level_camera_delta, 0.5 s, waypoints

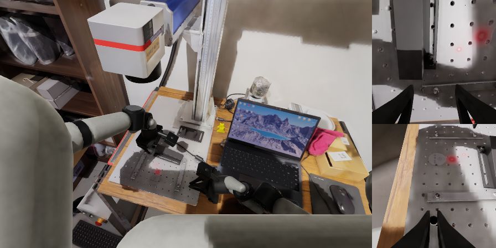R 35 623 290, -83 52 22, 24 -2 97, 8. L -126 614 446, -1 100 -1, -32 -1 -95, 48. Base. Camera 692, 1 73 69, 100 -2 0

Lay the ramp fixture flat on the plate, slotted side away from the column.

R500500500500500500492 L510494526501504500501 B500500500
